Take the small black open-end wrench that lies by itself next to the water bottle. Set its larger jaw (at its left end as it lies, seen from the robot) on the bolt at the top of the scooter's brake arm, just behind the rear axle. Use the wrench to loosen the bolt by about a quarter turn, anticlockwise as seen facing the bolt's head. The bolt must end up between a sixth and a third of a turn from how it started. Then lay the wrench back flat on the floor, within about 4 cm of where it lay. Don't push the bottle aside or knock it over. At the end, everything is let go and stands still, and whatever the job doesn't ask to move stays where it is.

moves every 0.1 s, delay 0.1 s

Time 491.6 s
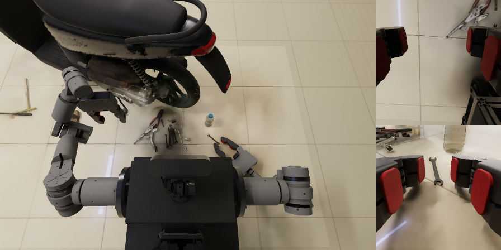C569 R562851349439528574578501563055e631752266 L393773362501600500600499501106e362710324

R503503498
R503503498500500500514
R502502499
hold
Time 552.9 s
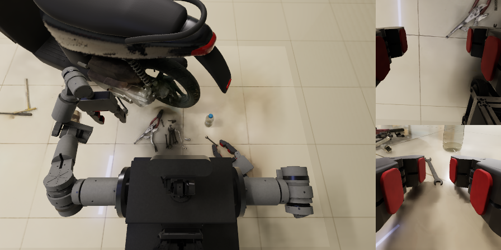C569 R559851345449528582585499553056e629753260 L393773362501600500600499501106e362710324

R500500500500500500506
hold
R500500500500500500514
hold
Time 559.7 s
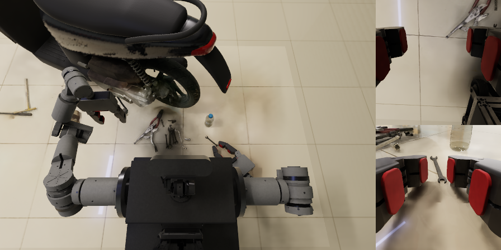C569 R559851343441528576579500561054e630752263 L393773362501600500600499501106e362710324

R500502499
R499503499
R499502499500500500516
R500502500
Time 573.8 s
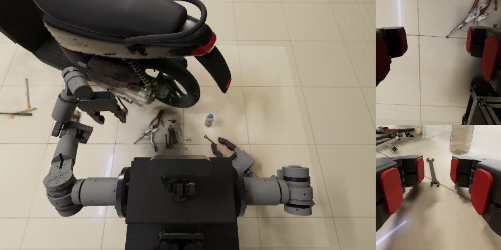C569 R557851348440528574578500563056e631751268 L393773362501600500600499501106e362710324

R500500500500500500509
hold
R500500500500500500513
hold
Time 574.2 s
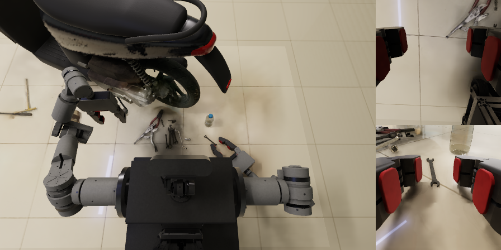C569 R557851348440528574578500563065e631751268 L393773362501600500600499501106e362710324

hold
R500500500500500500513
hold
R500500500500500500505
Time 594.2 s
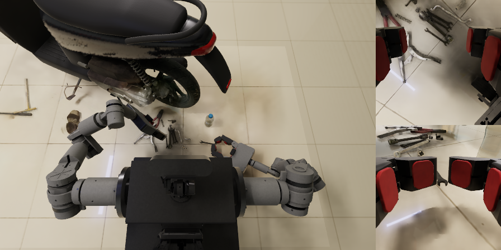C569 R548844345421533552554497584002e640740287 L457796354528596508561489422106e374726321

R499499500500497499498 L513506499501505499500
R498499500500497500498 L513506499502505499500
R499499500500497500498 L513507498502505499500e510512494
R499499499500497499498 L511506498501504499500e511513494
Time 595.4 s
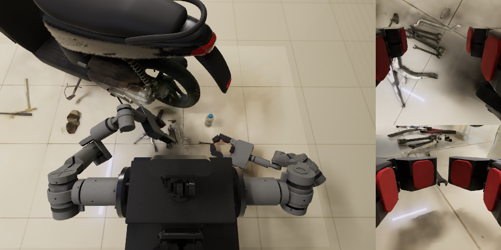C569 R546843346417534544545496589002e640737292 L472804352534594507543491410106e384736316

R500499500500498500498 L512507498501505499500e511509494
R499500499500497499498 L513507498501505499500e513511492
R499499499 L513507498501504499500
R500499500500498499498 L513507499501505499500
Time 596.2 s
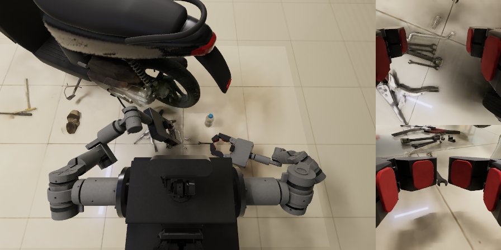C569 R545842346415535540541495591002e640736295 L482809351538592505530493405106e390741312

L512507498501505499500
R500500500500498499498 L513507498501505499500
R500500499 L513507499501505499500e512507493
R500500499500498499498 L512507499501505499500e513508492
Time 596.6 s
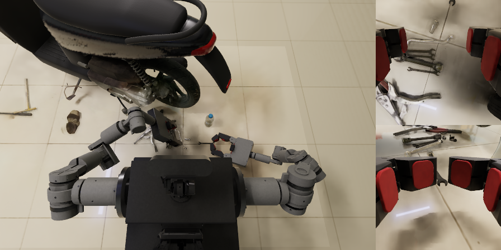C569 R545842346415536538539496592002e640735296 L487812350540592504523494403106e392742312

R500500499 L513507498501505499500
L512508498501505499500
L512507499502504498500
R501500500500499500498 L512507499502504498500
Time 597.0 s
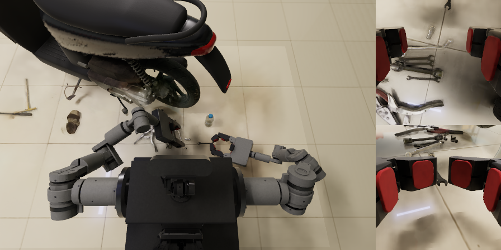C569 R544842346414536537538495592002e640735297 L492815350541591502516495401106e396744310

L512508498501505499500e510504495
L512508498501505499500e512503496
R500499500500499500498 L513507498501505499500
R499499500 L512507499501505499500
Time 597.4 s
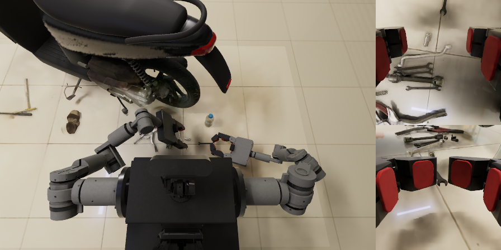C569 R545842346414536536537496593002e639735297 L497819348543590501509497400106e399745308

L508504500
L508505499501502499500
L510507498501503499500
L512507499501504499500
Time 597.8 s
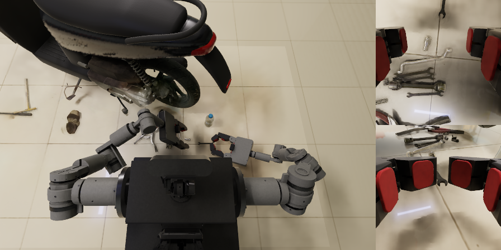C569 R544842346414536536537495593002e639735297 L501821348544590500504498400106e401745308

L512508499501503499500
L513508498501503499500
L512507499501503499500
L511507499500503499500
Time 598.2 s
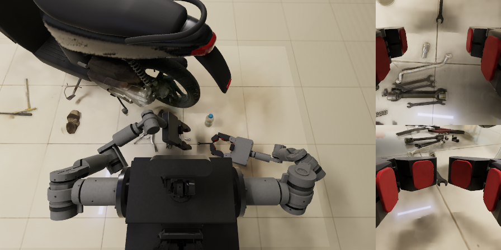C569 R544842346414536536537496593002e639735297 L506824348546589499499500400106e403745308

L508505499500503500500e509500499
L507504499e509501497
L509504498
L508505499
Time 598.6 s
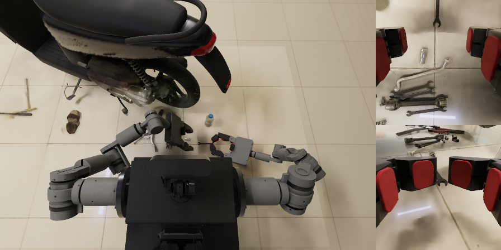C569 R544842346414536536537496593002e639735297 L509827347545589498496500400106e406745307

L507505500
L507504500
L506503500
L505503499
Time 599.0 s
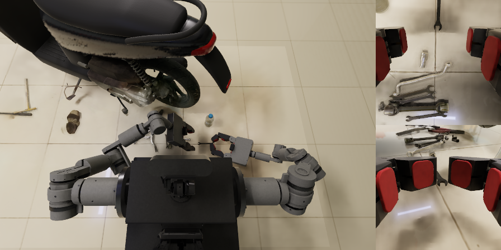C569 R544842346414536536537496593002e639735297 L512829347546589498496500400106e409745307

L504503499
L504503500
L504503500
L504502500
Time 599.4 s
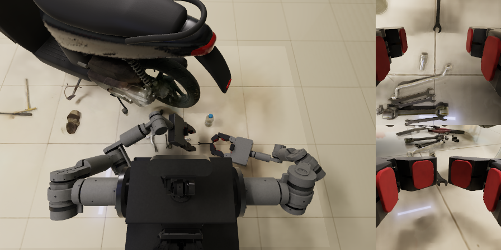C569 R544842346414536536537496593002e639735297 L514830347546589498496500400106e410744307

L503502500
L503501500
L502501500
L502502500
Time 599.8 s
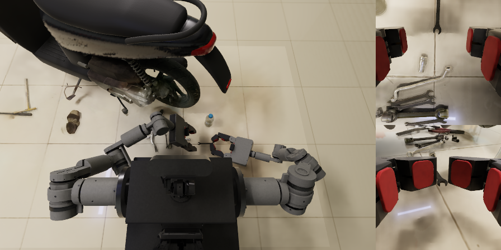C569 R544842346414536536537496593002e639735297 L515831347546589498496500400106e411744307

L502502500
L502501499
L502501499
L502501500
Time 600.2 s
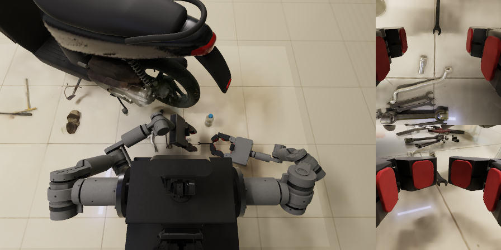C569 R544842346414536536537496593002e639735297 L516831347546589498496500400106e411744307

L503501500
L503502500
L502502500
L502501500
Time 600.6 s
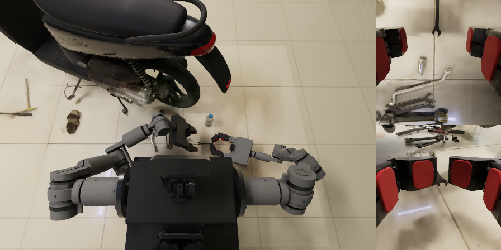C569 R544842346414536536537496593002e639735297 L517832346546589498496500400106e412744307

L502501500
hold
hold
hold
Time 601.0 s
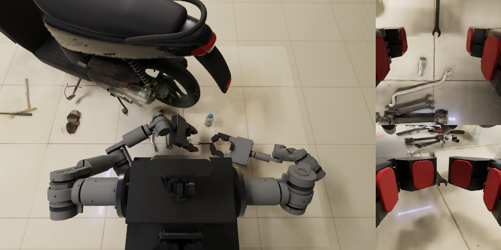C569 R544842346414536536537496593002e639735297 L517832346546589498496500400106e413744307

hold
Re500499501 Le496499503
L503505500
L506511499
L508512500
L509511500501501500500
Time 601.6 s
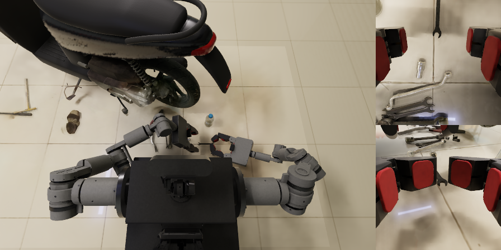C569 R544842345414536535536496593002e639735297 L519835346546589498496499400106e413744307

L508510501
L507510501
L504506500
L504505500
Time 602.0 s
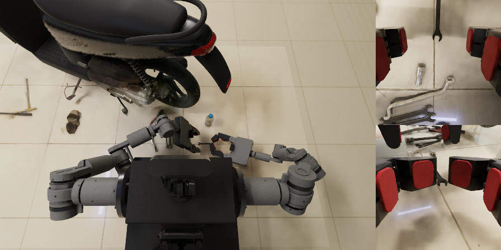C569 R544842345414536535536496593002e639735297 L521839346545589498495500400106e416743307

L505506500500501499500
L505507500
L504506501
L504505501
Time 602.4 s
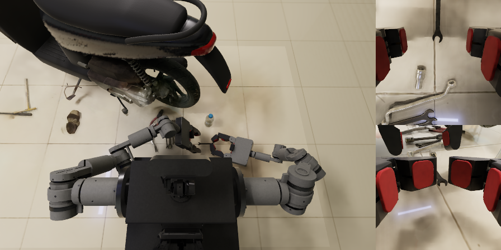C569 R544842345414536535536496593002e639735297 L523842346546589498494501400106e417743306

L504505500501501500500
L504504500
L503504501
L503504501
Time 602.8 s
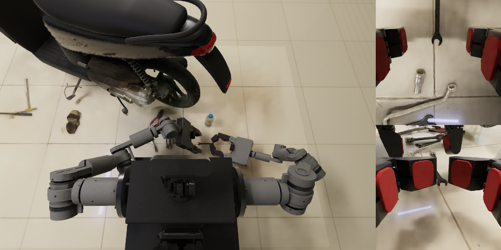C569 R544842345414536535536496593002e639735297 L525844346546589498494501400106e419743306

L502503500
L502502500
L502502501
L502502501
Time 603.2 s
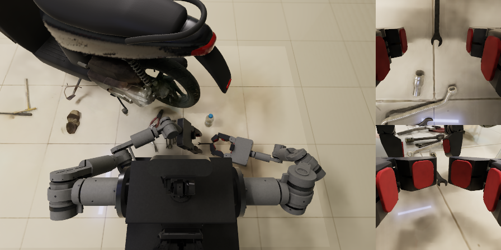C569 R544842345414536535536496593002e639735297 L525846346546589498493501400106e420742306

L502502500
L502502501
L502502501
L501502500
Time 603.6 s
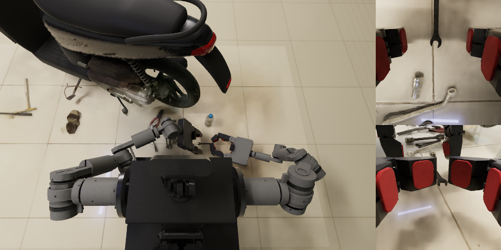C569 R544842345414536535536496593002e639735297 L526847346546589498493501400106e421742306

L502501500
L501502501
L501502501
L501502501
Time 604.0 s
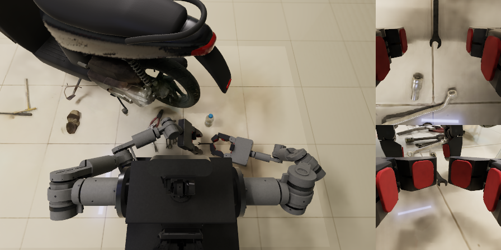C569 R544842345414536535536496593002e639735297 L527848346546589498493501400106e421742306

L502501501
L502502501
L502502501
hold
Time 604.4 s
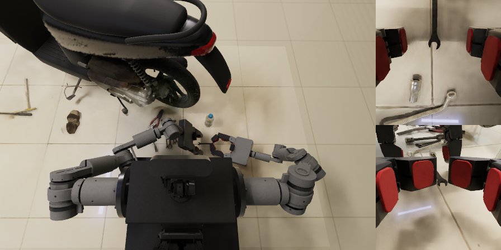C569 R544842345414536535536496593002e639735297 L527849345546589497493501400106e422742306

hold
hold
hold
hold
hold
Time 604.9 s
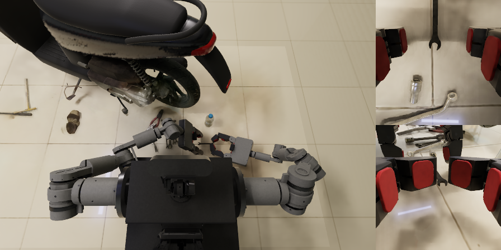C569 R544842345414536535536496593002e639735297 L528849346546589498493501400106e422741306

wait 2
L500500501
L500500502
hold
L500499501
L500499502
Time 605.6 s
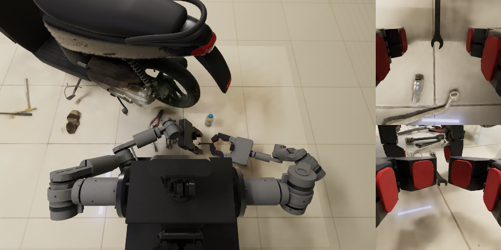C569 R544842345414536535536496593002e639735297 L527849346546589498493501400106e422741306

hold
hold
hold
hold
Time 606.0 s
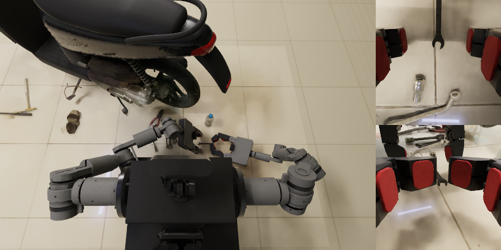C569 R544842345414536535536496593002e639735297 L527849347546589498493501400106e423741307

L500500500500501500460
L500500500500501500460
L500500500500500500460
L500500499500500500460
L500500500501500500482
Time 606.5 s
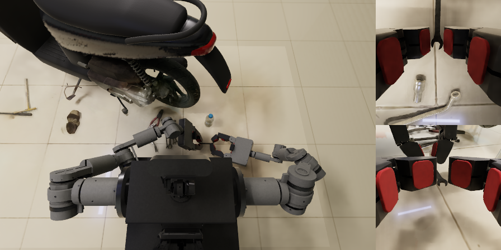C569 R544842345414536535536496593002e639735297 L527849347546589498492501400018e423741307

L500500500500500500492
hold
hold
hold
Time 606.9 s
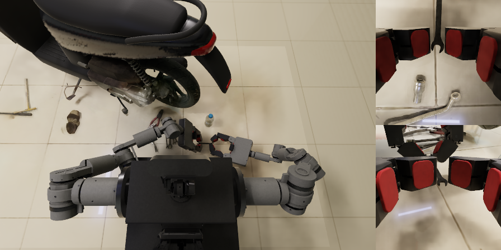C569 R543841345413535535536496593002e639735298 L528849347546589498493501400003e423741307

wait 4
R502500500500499500540
R503499499500499500540
R503498498500500500540
R503498498500500500540
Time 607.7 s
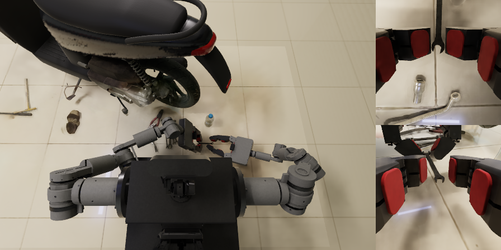C569 R545842345413536535536496593046e639735298 L528849347546589498493501400003e423741307

R504498499500500500540
R503498499500500500532
R502499499500500500522
R502499499500500500508
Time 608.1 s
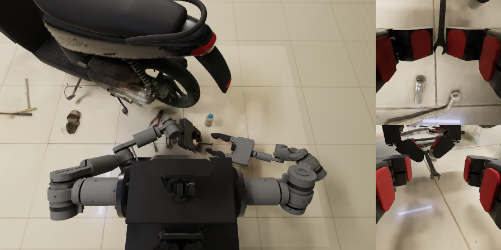C569 R546841345414536535536496593104e640734297 L528849347546589498492502400003e423741307

R503499499
R502499499
R500499499498501495500 L500501500500502500498
R499499498496501490500 L500500500500503500498
